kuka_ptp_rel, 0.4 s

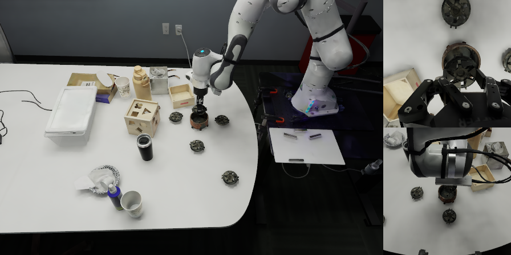R joints -2 35 0 -128 -1 164 -1, 532 -5 119, 1 2 -100, 2 100 2, 58. Camera 533 977 1140, 3 -64 -77, -100 -4 0

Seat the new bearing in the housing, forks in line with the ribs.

PTP_REL {A1 0.26, A2 1.91, A3 0.11, A4 1.06, A5 -0.11, A6 0.77, A7 0.13}
GRIP(17.5)
